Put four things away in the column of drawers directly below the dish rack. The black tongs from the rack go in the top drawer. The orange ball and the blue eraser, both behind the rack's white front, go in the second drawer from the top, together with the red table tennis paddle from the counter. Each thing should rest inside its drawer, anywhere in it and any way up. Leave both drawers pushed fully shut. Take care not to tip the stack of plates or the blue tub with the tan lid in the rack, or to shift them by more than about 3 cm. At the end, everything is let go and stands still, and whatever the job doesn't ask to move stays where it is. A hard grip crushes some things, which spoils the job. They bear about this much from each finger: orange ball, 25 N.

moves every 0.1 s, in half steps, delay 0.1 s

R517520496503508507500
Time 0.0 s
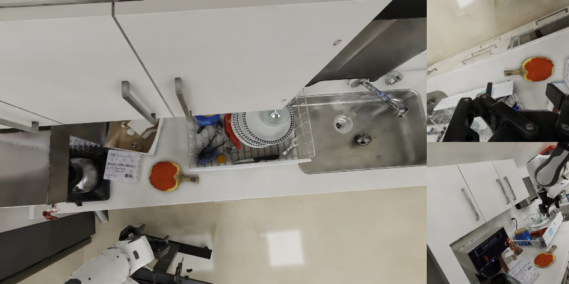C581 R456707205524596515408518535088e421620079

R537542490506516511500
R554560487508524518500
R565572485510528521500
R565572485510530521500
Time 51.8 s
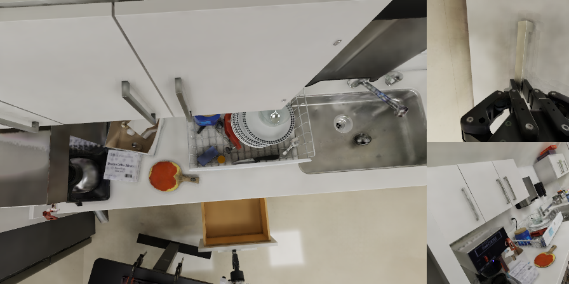C581 R537864146493557582495418557021e507713105

R519462431494500499515
R535422432484500499507
R546384447474500498500
R551352472463500500500
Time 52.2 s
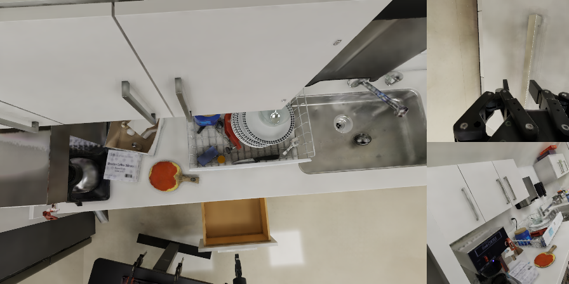C581 R542862136495562578494421561041e507709104

R548334494454498502500
R527328526450496505500
R506330548449494509500
R478342575454494513520
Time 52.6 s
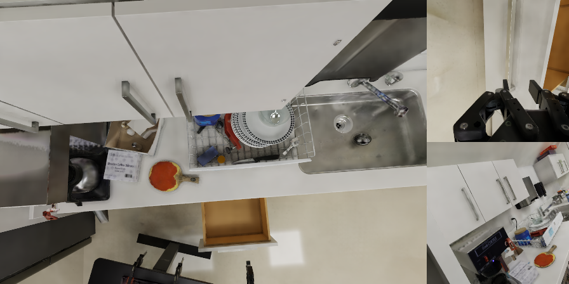C581 R555842134497577564493436577041e505688112

R460354588460496516520
R451366592464498517517
R450374589466498517508
R450376587468498517500e413398551
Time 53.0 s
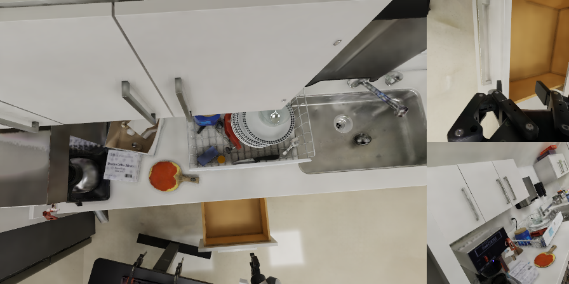C581 R556822150490588547495453588060e494669127

R451378585468500516500e413408542
R442384586469500512500
R432388586472500508500
R422408575476500505500
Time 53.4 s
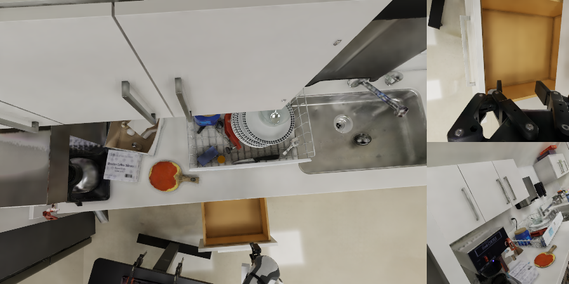C581 R552805166484593532496467594060e482658136

R417424564481500504500
R418438550484502501500
R433456524487502501500
R430462522488502497500
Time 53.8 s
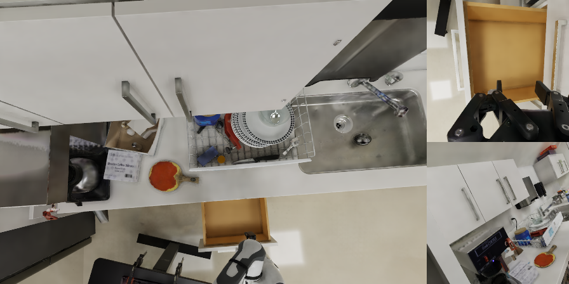C581 R544794179484596524496475597060e471651141

R424462522490500498500
R414460530489500495500
R423466524493500496500
R419466525493500494500
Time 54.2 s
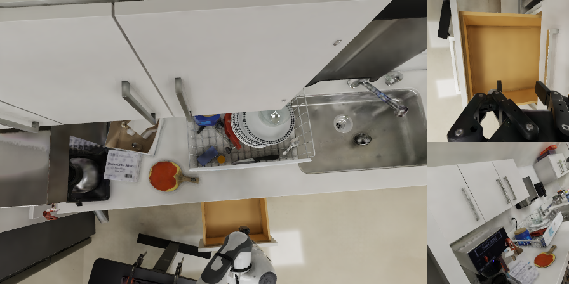C581 R536790185486597519497480598060e464647142

R413468522493500492500
R407466525493500492500
R419470517495498495500
R416470519495498495500
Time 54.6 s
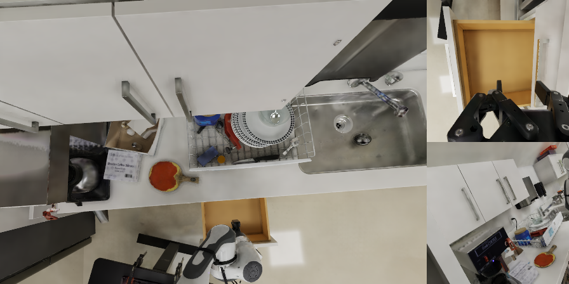C581 R527787192491598517496483598060e457643143

R416470521493500492500
R409468525494500490500
R420472517495500493500e458464475
R418472519495498495500
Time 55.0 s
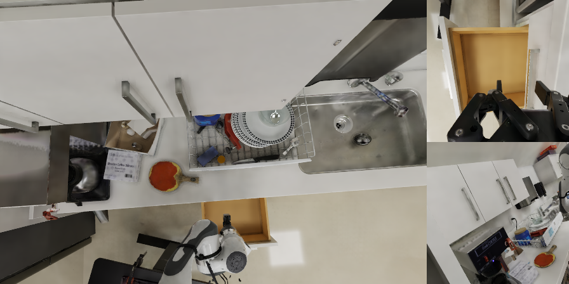C581 R517784199496599515496485599060e449640143

R418470519495500495500
R411468526493500492500
R424472518495500493500
R420474519495498493500
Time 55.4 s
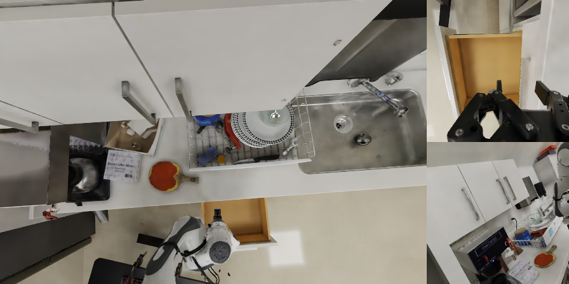C581 R508780205500599512496488599060e443637142

R418474519495498493500
R413472522493500492500
R427476515495500495500
R425476516495500495500
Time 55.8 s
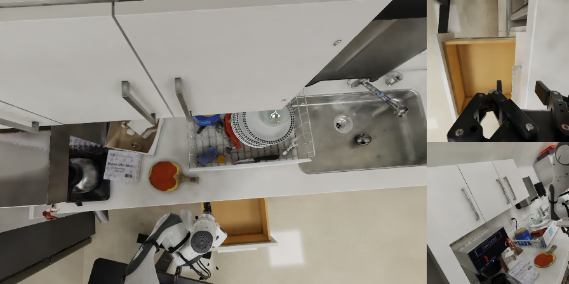C581 R498777211505599510495490599060e436635142

R424476518495500493500
R417474523494500490500
R429478515495498495500
R427480517495498495500
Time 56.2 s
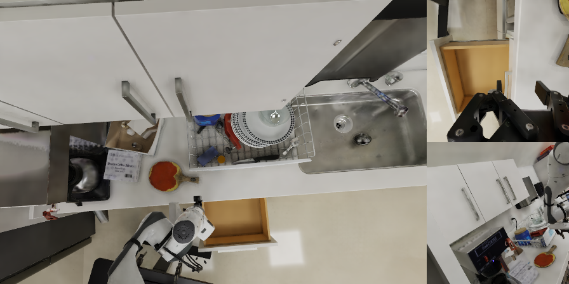C581 R488774218510599508495492600060e429634141

R426478519493500494500
R423476524491500494500
R433480518493500496500
R438484530491500496500
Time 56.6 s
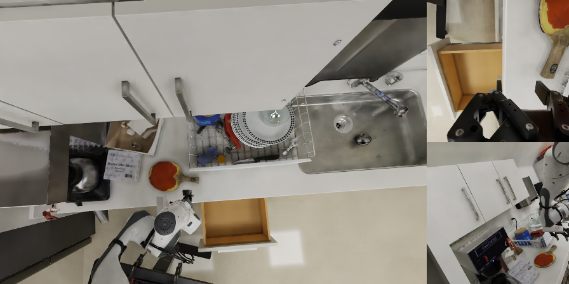C581 R478771224514599508495493600060e423634141

R449486538489500494500
R450486552490500492500e471518518
R462494541489500494500e477518520
R475502550489500494500
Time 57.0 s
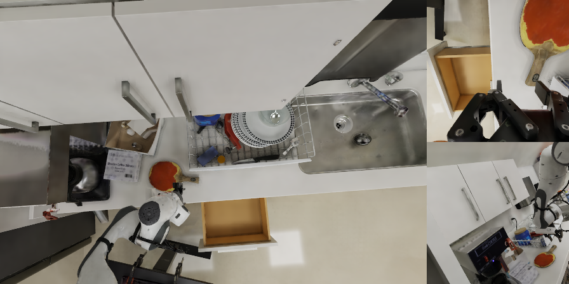C581 R469767231517598507495494600060e418635141

R487508552489500494500
R492510556489500494500
R493512552489500494500
R493514540491500496500
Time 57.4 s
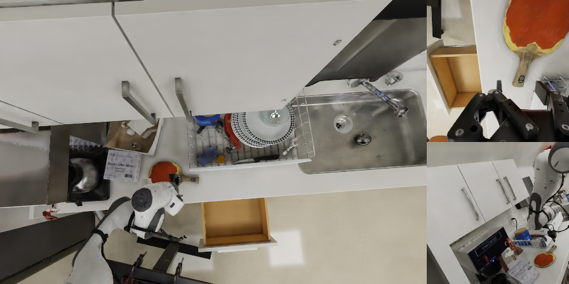C581 R467766240520598506495495600060e415638145

R497514532490500498500
R499512524490500500500
R498512520492500500500
R497510516492500500500
